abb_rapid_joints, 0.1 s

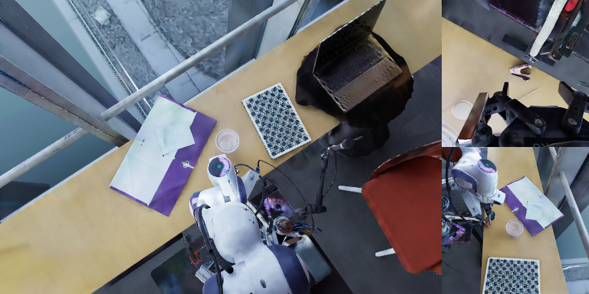R joints -1 31 -11 -135 6 153 -47, 425 -112 104, -22 1 -98, -49 87 12, 87. Camera 425 -52 1430, 12 -10 -99, -54 -84 1
MoveAbsJ [-1.0,30.7,-11.0,-134.8,6.3,152.9,-47.1], vmax, fine, tool0;
g_MoveTo 86.7;

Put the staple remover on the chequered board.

MoveAbsJ [-1.1,30.2,-11.3,-135.2,5.7,153.8,-47.9], vmax, fine, tool0;
